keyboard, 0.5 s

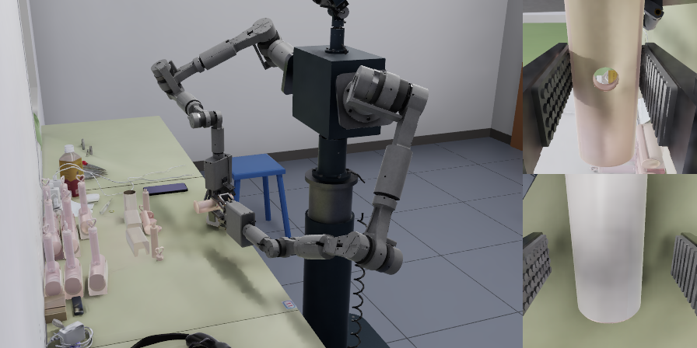R -135 803 1812, 0 100 1, -56 0 -83, 64. L -132 706 1663, -49 0 87, 0 100 0, 35. Base. Camera 846, 0 34 94, 100 0 0

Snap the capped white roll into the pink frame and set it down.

R> a1 f10 x6 L> x10
